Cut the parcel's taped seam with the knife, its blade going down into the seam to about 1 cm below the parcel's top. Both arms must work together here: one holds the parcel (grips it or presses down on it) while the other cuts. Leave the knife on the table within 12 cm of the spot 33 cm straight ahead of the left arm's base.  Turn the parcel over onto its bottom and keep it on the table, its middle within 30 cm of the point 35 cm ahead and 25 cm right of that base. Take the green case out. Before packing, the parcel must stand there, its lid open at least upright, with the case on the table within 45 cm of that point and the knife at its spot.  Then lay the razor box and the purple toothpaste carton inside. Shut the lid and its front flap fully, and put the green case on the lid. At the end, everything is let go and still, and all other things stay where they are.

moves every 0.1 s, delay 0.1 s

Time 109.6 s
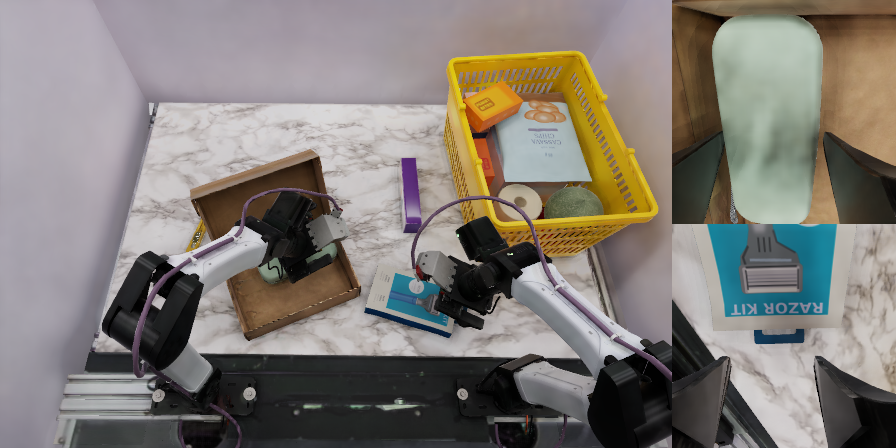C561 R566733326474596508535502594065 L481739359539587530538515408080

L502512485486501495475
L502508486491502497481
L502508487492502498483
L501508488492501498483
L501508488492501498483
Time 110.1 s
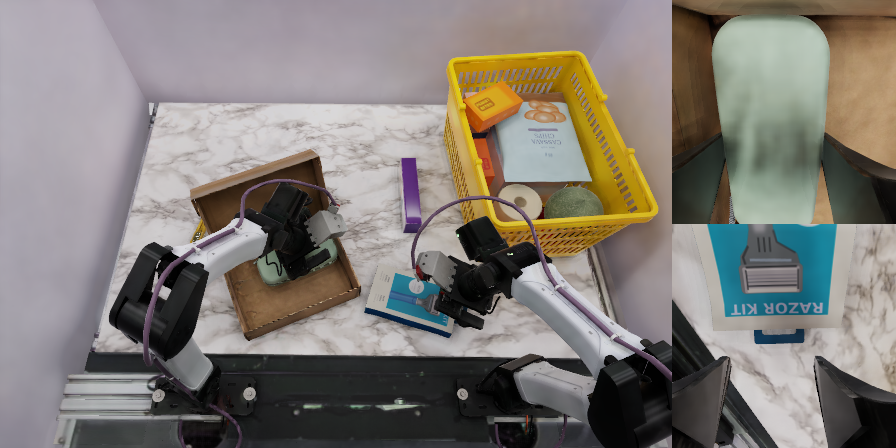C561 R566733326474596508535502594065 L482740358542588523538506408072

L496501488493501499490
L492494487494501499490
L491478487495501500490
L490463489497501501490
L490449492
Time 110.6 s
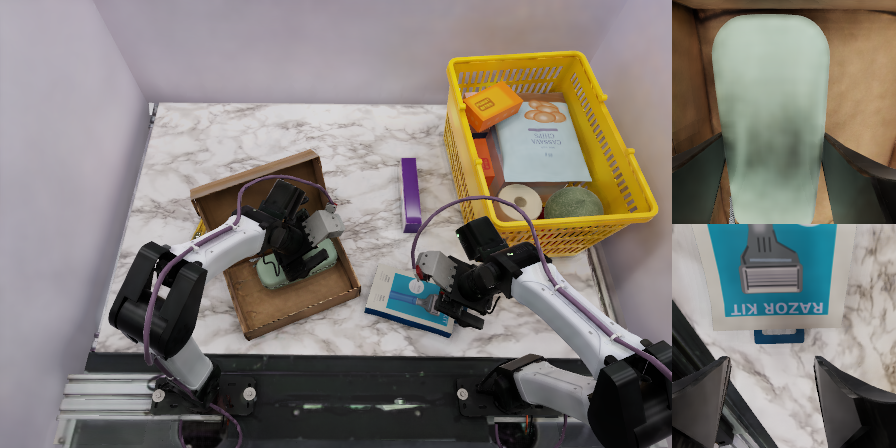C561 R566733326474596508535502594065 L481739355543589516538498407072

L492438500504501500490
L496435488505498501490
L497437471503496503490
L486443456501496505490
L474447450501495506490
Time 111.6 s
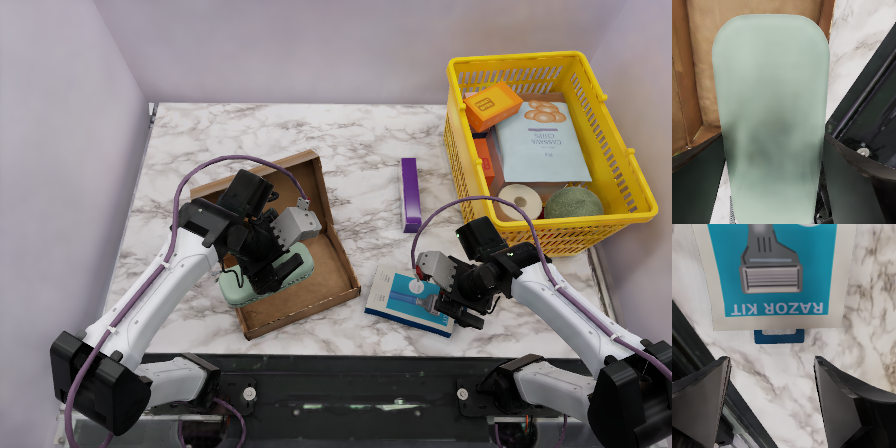C561 R566733326474596508535502594065 L468706335541590515544495410072

L463492483503505503490
L456491482503504503490
L465493485504505503490
L467496482503506503490
L465498482503507503490
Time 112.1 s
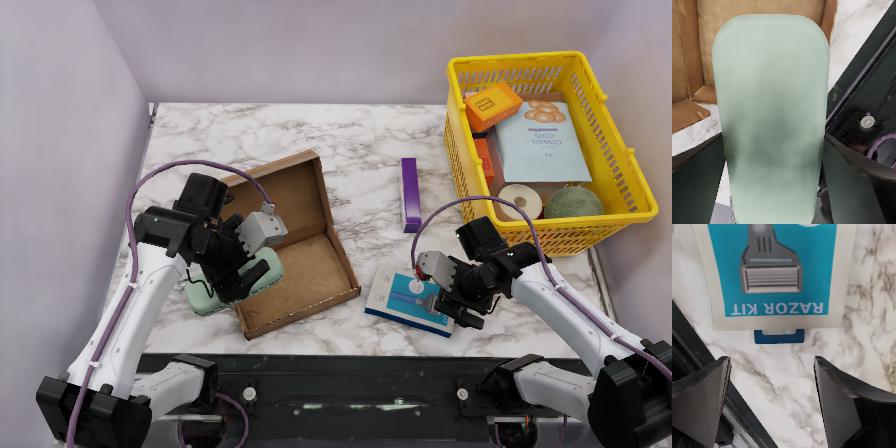C561 R566733326474596508535502594065 L455702330539591516546495411072

L463499483503505502490
L460499481503506503490
L461501478502508503490
L470502482502508503490
L469504482502508503490
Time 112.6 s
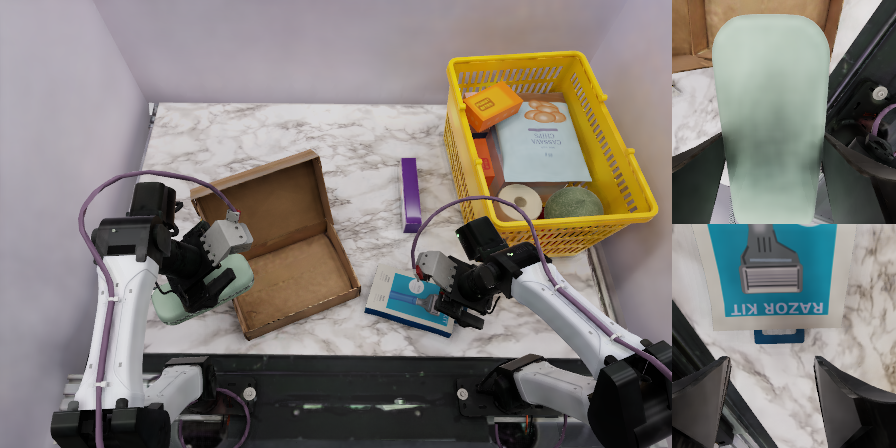C561 R566733326474596508535502594065 L440701326538591518549497413072

L468505481503508503490
L461509481503505502490
L458513481502504502490
L473513485501507502490
L476521490500506501490
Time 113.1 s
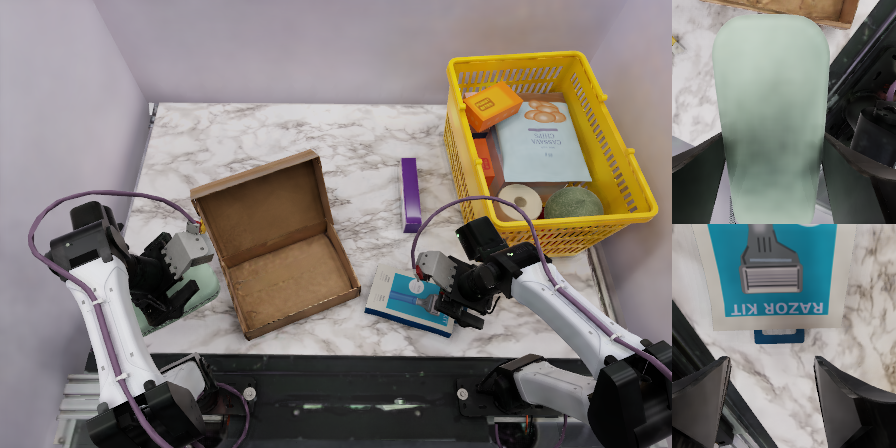C561 R566733326474596508535502594065 L425702322536590523553500415072

L476527496500504500490
L470532497500500500490
L468536506501498501490
L470539514503499502490
L472541519504498502490
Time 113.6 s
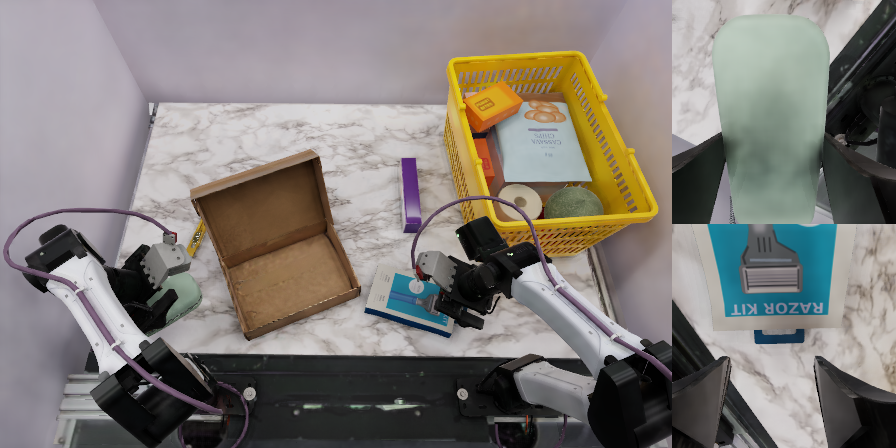C561 R566733326474596508535502594065 L416711321538590522556496417072

L478531515504498503490
L480532517504497503490
L482533520504496503490
L486533517502495502490
L488534518502494501490
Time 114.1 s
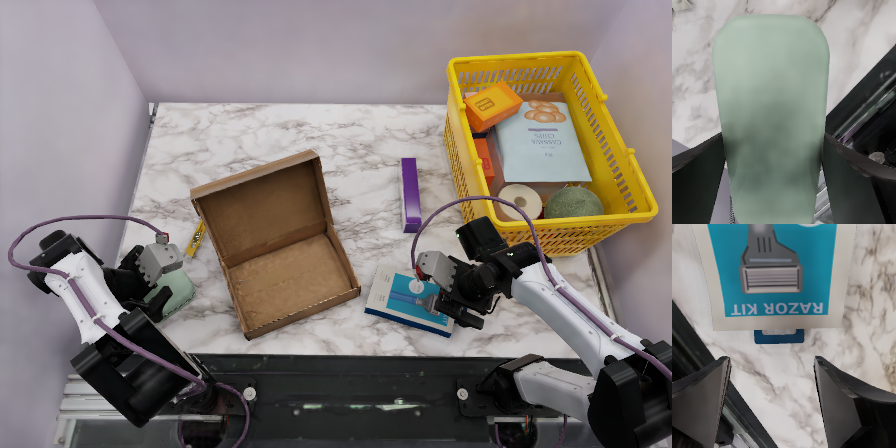C561 R566733326474596508535502594065 L409723327538589526560498420072

L490532519502494502490
L494530518502495501490
L497529517502496501490
L498527512502497501490
L499525507
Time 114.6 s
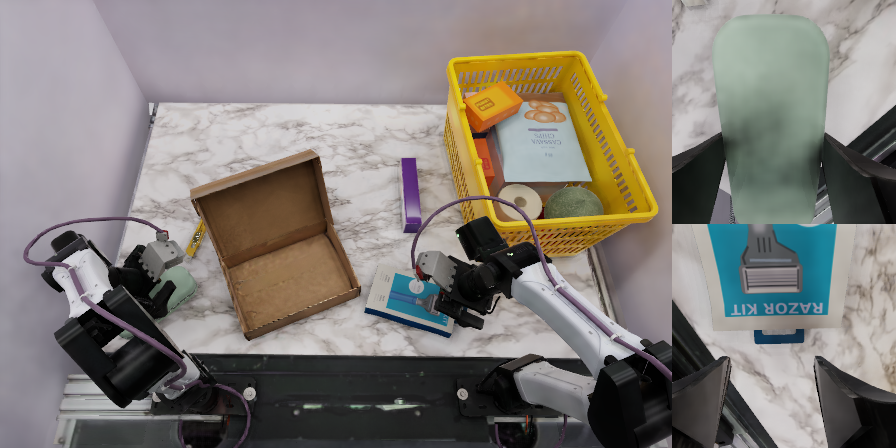C561 R566733326474596508535502594065 L407733332537588529565498424072

L499525504
L499525502
L499518501
L500512501
L500507500501501502514
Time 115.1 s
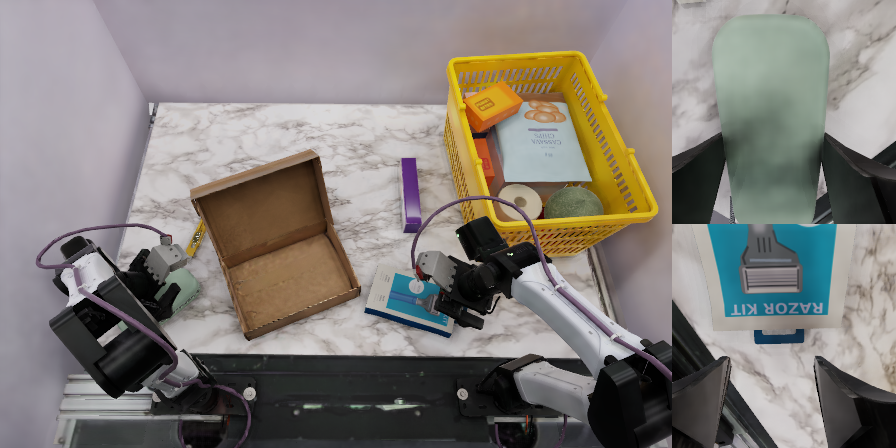C561 R566733326474596508535502594065 L407740334537588531567498426072

L501506499500501502509
L503506498499501501508
L503506497
L503505497
L500503497
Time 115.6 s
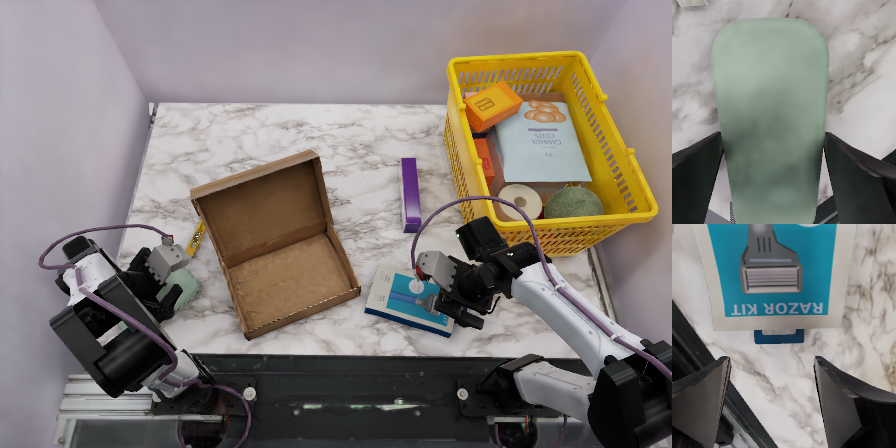C561 R566733326474596508535502594065 L407741334536588532566499425079

L499501498
L498488498
L499476498
L499463498
L497452500
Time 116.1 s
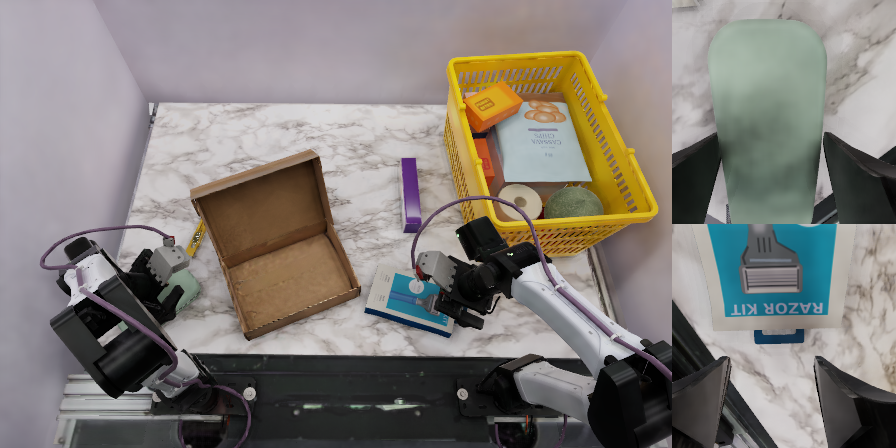C561 R566733326474596508535502594065 L408741334537588531566498425079

L497448500
L500450497
L502465494
L503477493
L503487493
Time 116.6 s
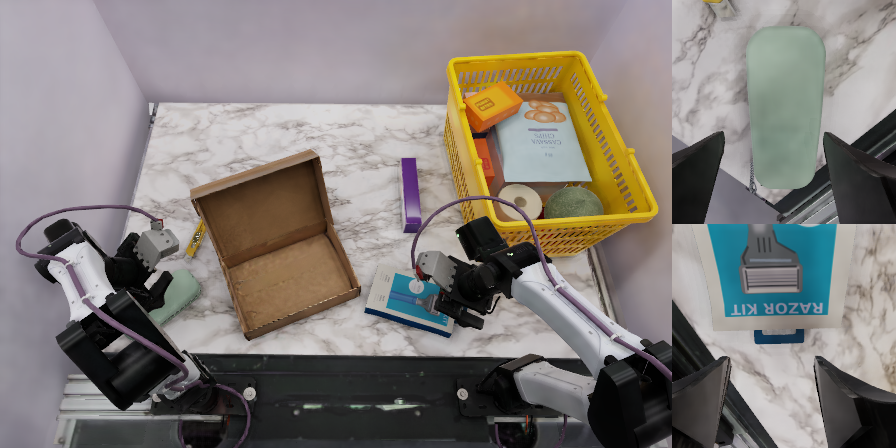C561 R566733326474596508535502594065 L406726335536588532566500425079

L501489495
L499489497
L498489499
L497490500501501503500
L498493500
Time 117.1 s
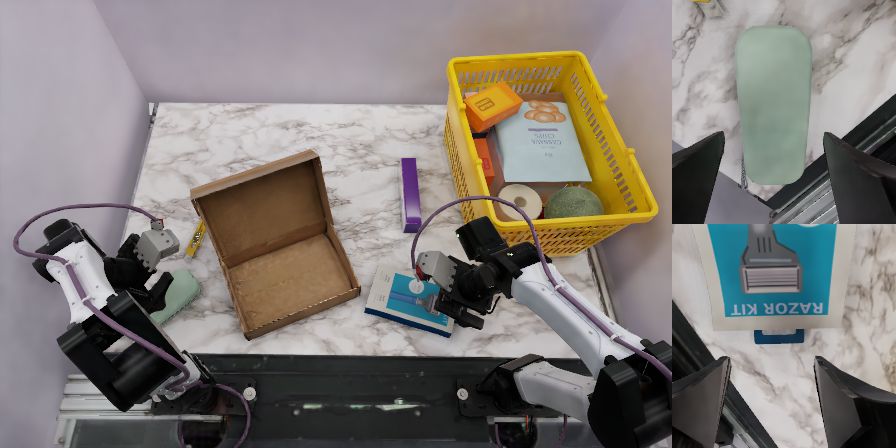C561 R566733326474596508535502594065 L407725334537588530566498425079

L499497500
hold
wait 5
R502504501501499499500
R505509501502498499500
R507514501503498498500
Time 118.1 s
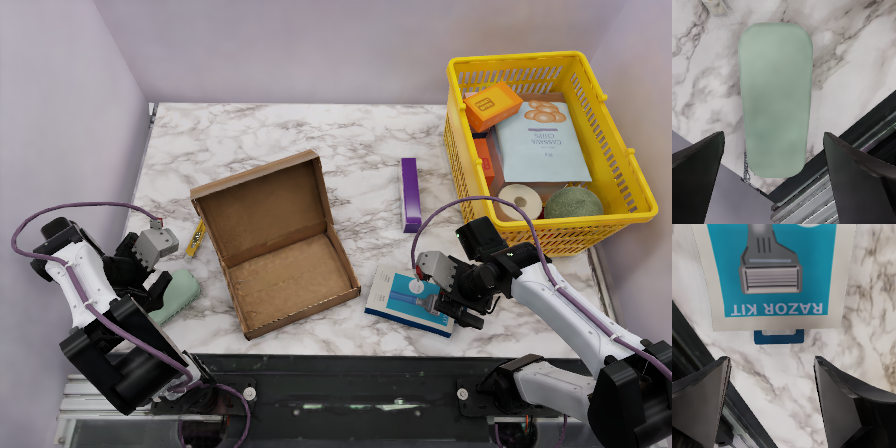C561 R566733326474596508535502594065 L407723334535588530566499425079

R508515501503498497500
R507516504504498498500
R506516507504498498500
R505517507504499498500
R504517508503499498500
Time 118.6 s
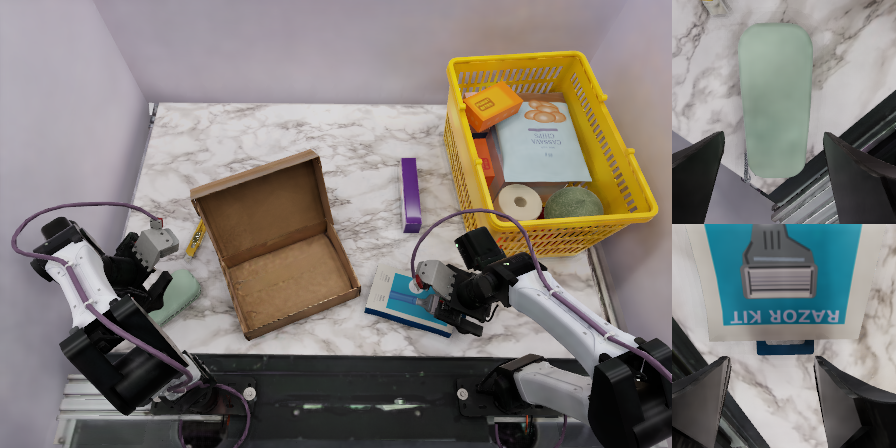C561 R566739324475596508534501594065 L407723334536588530566499425079

R504517507503499498500
R505516507502499498500
R505512505502499497500
R505507505502499498500
R504503506502499498464
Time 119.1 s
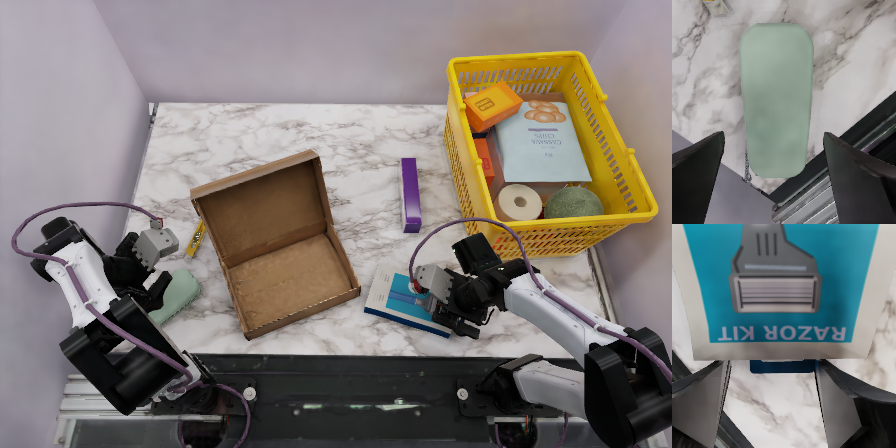C561 R566745325475596508533500594065 L407723334535588531566500425079

R505502506502499498464
R505502504502499498474
R505502503501499498481
R505502503501499498481
R504502503501499498481
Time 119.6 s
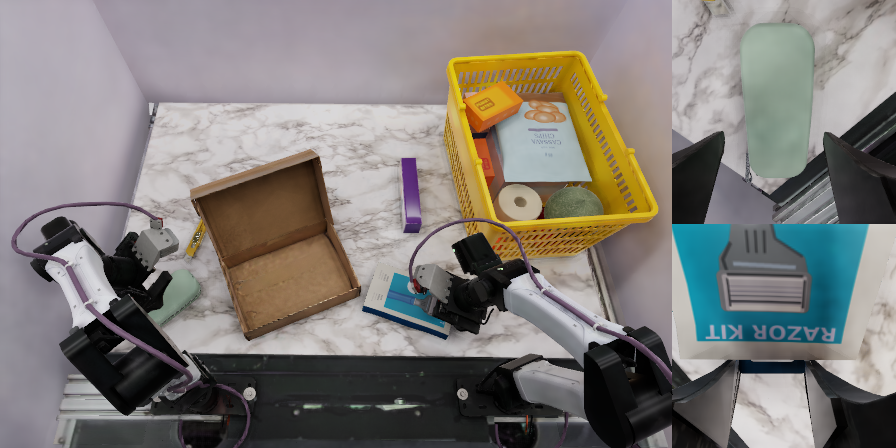C561 R566745325475596509533500594049 L407723334535588531566500425079

R503488502
R503475502
R503462502
R502451503
R500446502
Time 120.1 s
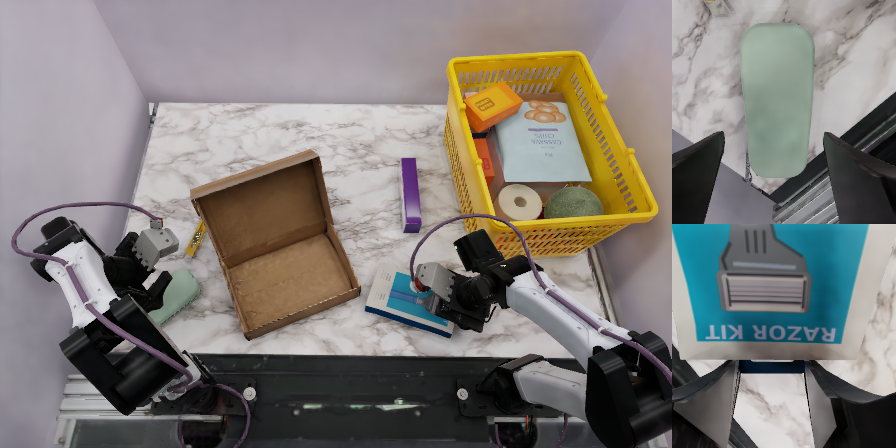C561 R568740326477597510532498595049 L407723334535588531566500425079

R500448498
R486449497498497502490
R470450499498493504490
R458459502497490503490
R451471503496489502490
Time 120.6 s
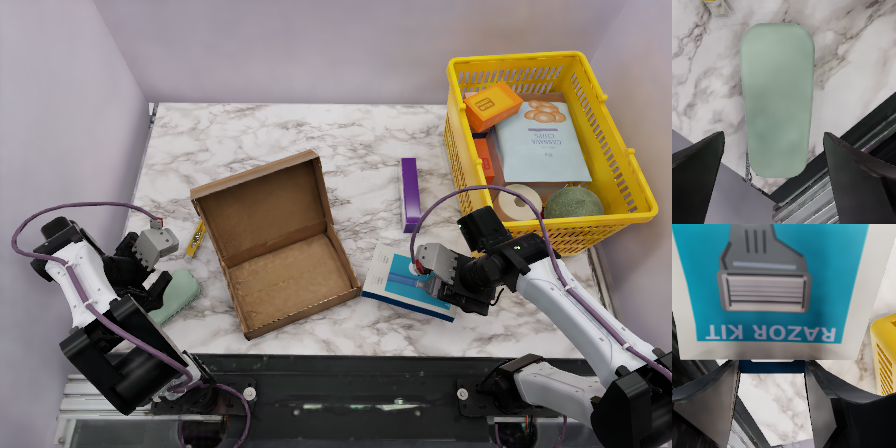C561 R563723330475596512527495596049 L407723334535588531566500425079

R454482502494491501490
R455486503495492500490
R454485505497492500490
R453485506498491500490
R452486506498491500490
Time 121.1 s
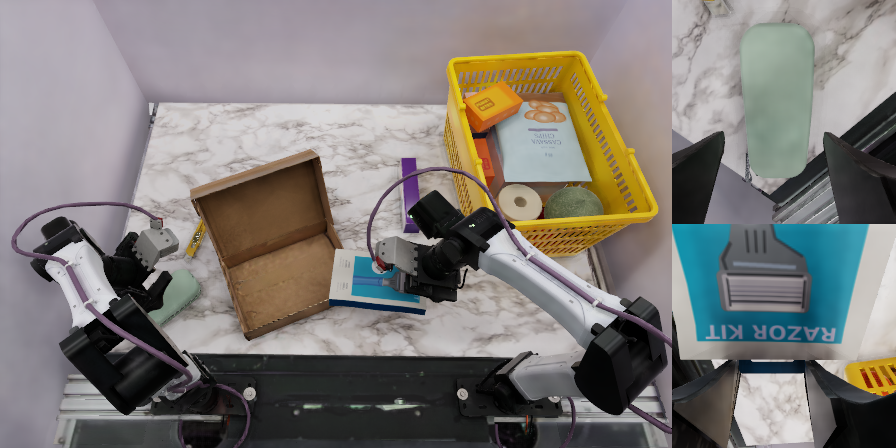C561 R546719333476597503509500600049 L407723334535588531566500425080

R453487506498491500490
R454487506499491500490
R454487505499490500490
R453487505500490501490
R455488505500489501490
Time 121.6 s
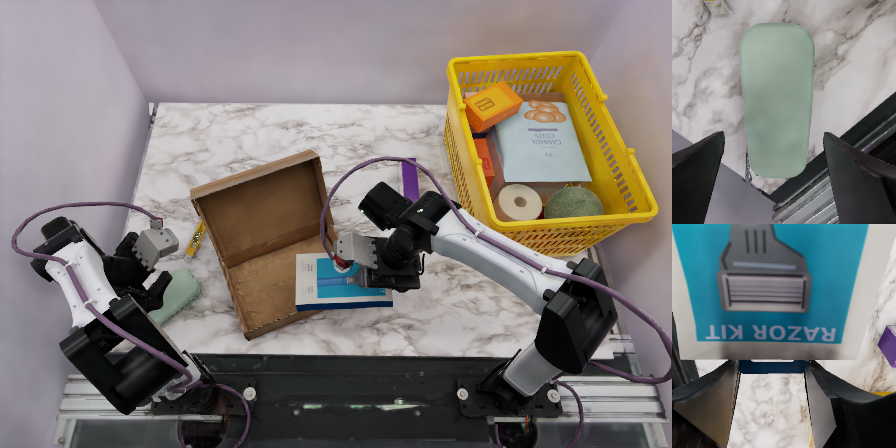C561 R529718338478597498495501600049 L407723334535588531566500425080

R455489505500488501490
R454489506500487501490
R456489505500487502490
R458490507500487502490
R463491507500488502490
